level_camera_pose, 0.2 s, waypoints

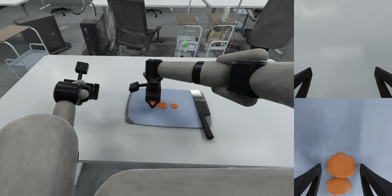R 30 526 486, -1 100 0, 8 0 100, 56. L -281 446 491, -16 63 76, 97 23 2, 89. Base. Camera 548, 0 72 70, 100 0 0
R507631371499600500508500600056 L430611373484563576597523502089 B500500500

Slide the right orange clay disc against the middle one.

R510627370498600500507500600051 L430612373484563576597523502089 B500500501
